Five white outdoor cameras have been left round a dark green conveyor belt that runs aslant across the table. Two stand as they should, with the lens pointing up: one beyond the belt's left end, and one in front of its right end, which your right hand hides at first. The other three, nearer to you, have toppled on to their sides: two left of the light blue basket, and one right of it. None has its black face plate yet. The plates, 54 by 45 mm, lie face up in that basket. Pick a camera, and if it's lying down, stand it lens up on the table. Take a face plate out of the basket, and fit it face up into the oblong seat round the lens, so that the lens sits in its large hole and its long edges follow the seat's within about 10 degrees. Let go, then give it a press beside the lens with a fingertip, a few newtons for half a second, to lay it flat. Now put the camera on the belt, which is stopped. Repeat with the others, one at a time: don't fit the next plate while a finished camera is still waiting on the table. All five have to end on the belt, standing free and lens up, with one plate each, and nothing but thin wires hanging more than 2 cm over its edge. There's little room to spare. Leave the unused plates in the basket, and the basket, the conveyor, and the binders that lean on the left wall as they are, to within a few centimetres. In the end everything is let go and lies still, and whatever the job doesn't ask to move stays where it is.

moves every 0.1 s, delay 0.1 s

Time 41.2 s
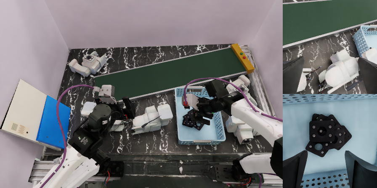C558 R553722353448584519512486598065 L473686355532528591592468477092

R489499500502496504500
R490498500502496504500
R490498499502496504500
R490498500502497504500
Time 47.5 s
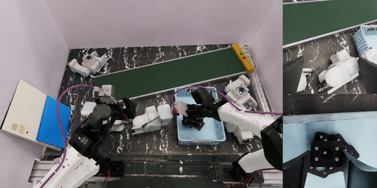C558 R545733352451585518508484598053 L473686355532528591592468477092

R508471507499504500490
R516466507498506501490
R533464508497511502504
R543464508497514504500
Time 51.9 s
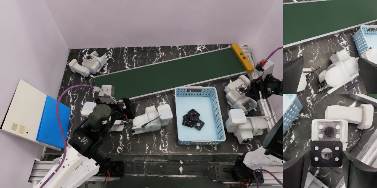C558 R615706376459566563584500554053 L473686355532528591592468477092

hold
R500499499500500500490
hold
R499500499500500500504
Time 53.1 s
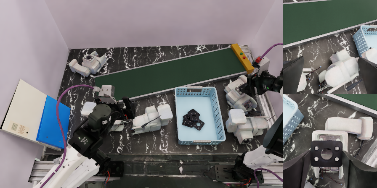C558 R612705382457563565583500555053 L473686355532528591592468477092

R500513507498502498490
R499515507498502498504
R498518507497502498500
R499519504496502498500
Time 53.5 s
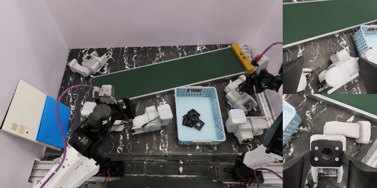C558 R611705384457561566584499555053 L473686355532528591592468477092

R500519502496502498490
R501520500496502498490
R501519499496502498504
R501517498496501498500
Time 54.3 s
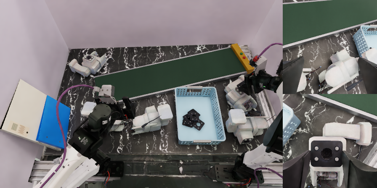C558 R611707386458561567584499554053 L473686355532528591592468477092

R500513498496501498500
R500509499497501498500
R500504500499500499490
hold
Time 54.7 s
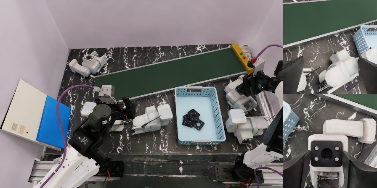C558 R611711385459564565584500554053 L473686355532528591592468477092

R501499500500500500504
R500499500
hold
R500499500501500500514
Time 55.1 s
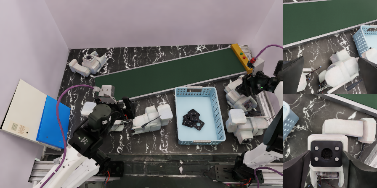C558 R611711385459565564584500554053 L473686355532528591592468477092

R500499500501500500513
R500499500500500500511
hold
hold
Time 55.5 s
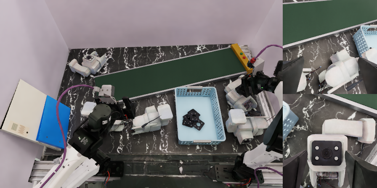C558 R611711385459565565584500554065 L473686355532528591592468477092

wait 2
R500491499
R499484499
R495483497
R492483496
R490486494
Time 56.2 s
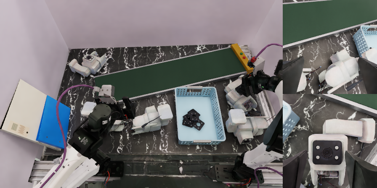C558 R611710385459565564584500553065 L473686355532528591592468477092

R489486494
R491492494
R493499494
R494505493
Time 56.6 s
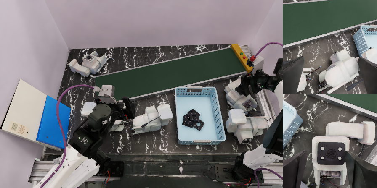C558 R608707384459564565584499554065 L473686355532528591592468477092

R495505495
R496499498
R498494501503500499500
R499493501503500499500
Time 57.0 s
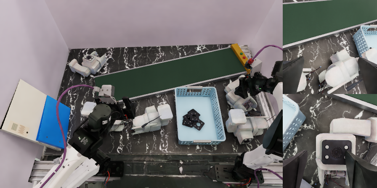C558 R607710383458566563584502554065 L473686355532528591592468477092

R499493501503500499500
R499493500503500499500
R499494500
R499496500
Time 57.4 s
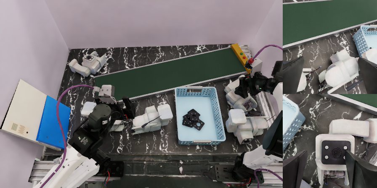C558 R607710383459565564584501554065 L473686355532528591592468477092

hold
hold
R499502500
R499502500
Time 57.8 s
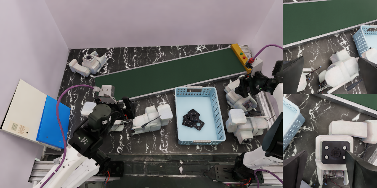C558 R607708383459564565584499554065 L473686355532528591592468477092

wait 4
R501503500
R501505500
R501510499
R501512499
R501510500
R501508501
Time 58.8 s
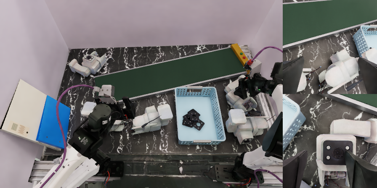C558 R607711382459565564584500554065 L473686355532528591592468477092

R501508501
R501510499
R500509499
R499510496
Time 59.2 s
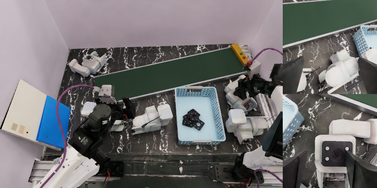C558 R607712383459563566584498554065 L473686355532528591592468477092

R499512494
R499512494497500501500
R499512494496501501500
R499511494496500501500
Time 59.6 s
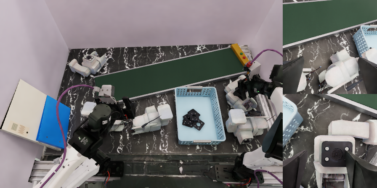C558 R607712383460562567584496554065 L473686355532528591592468477092

R499511494496500501500
R498511494496500501500
R498511494495500501500
R498511494495501502500
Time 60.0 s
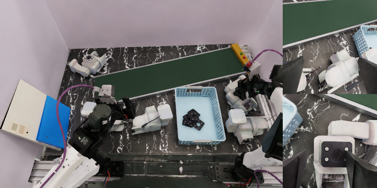C558 R607712383460562567584496554065 L473686355532528591592468477092

R499511494495501502500
R499511494495501502500
R499510494495501501500
R499510494495501501500
R499510494495501501500
R499510494495501501500
R499510494495501501500
R499510494495501501500
R499506494495501501500
R499502495495501501500
R500492496495501501500
R500482497495501501500
R505477498497500502500
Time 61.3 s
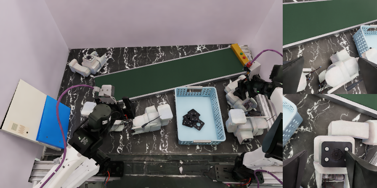C558 R607712383460563567584497554065 L473686355532528591592468477092

R511473501500500503500
R514476505504500502500
R514480507506499502500
R511485508507498502500
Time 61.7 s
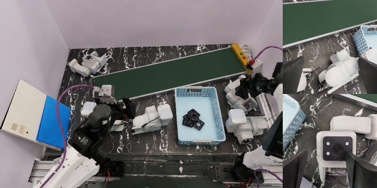C558 R608710381459566563585502552065 L473686355532528591592468477092

R509485510508497502500
R507486511509497502523
R506486512510497501523
R506487512509497500518
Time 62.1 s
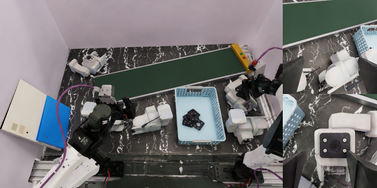C558 R610711381458565563585505552070 L473686355532528591592468477092

R506487512509497500500
R505486510508497500500
R504485510508498500500
R504484510508498500500
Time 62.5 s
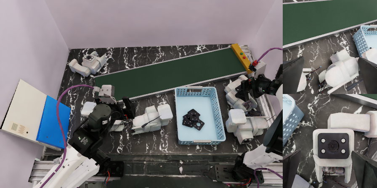C558 R610712381457564563585505553088 L473686355532528591592468477092

R504484510508498500500
R504485510508498499500
R503486508507499499500
R502488507505499499500
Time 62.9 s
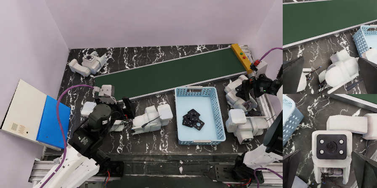C558 R611711382456562565584504554088 L473686355532528591592468477092

R502491505503499499500
R501493503
R501498500
R500502498
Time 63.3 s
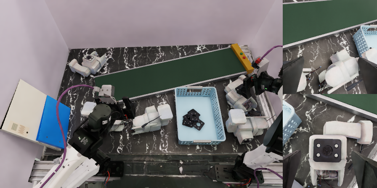C558 R612708384456559567584500555088 L473686355532528591592468477092

R499503497
R499503497
R499503497
R499503497
R499503497
R499503497
R499503498
R500503498
R500502498
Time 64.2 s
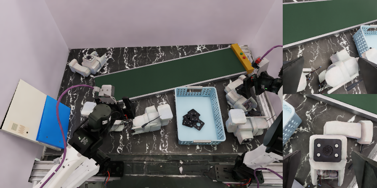C558 R611708384455559567584501555088 L473686355532528591592468477092

R500502499
R500502499
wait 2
R500507501
R500512502
R499518504
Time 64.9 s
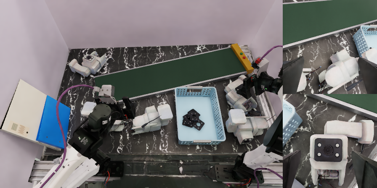C558 R611708383455560567584502555088 L473686355532528591592468477092

R499520508
R499519510
R500517511
R499513511
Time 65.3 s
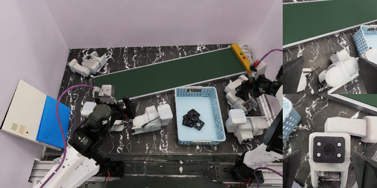C558 R611714383455560566584503554088 L473686355532528591592468477092

R499509510
R498509509
R498510508
R498512508
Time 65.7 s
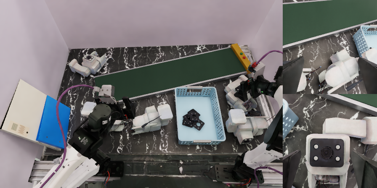C558 R611716385456560567584502554088 L473686355532528591592468477092

R497512508
R498509507
R498505506
R499503506
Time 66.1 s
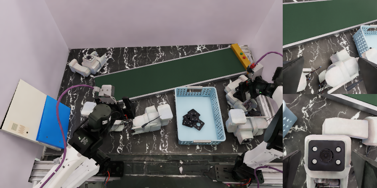C558 R611718385456560567584502554088 L473686355532528591592468477092

R499503505
R499503504
R499503503
R500502501
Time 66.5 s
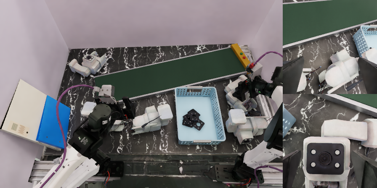C558 R610719386456560567584501554088 L473686355532528591592468477092

hold
hold
hold
hold
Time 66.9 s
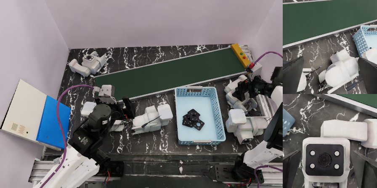C558 R610719387456560567584501554088 L473686355532528591592468477092

R500500500500500500460
R500500500500500500460
R500500500500500500460
R500500500500500500460
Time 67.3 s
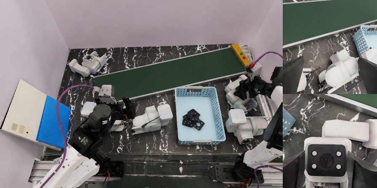C558 R610719387456560567584501554064 L473686355532528591592468477092

R500500500500500500460
R500500500500500500460
R501496501
R501492502
R501483504
R502473506
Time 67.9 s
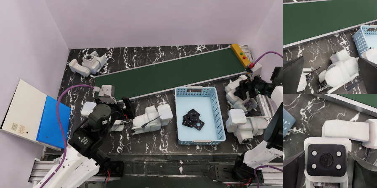C558 R610719387456560567584501554064 L473686355532528591592468477092

R501458509501501499490
R499444511
R494434516503502499490
R490429519504503500490
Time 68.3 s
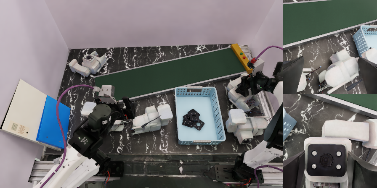C558 R611712388458562566585502553064 L473686355532528591592468477092

R485431528504506500490
R482436535503508501490
R484449541502509501490
R487462545502509501490
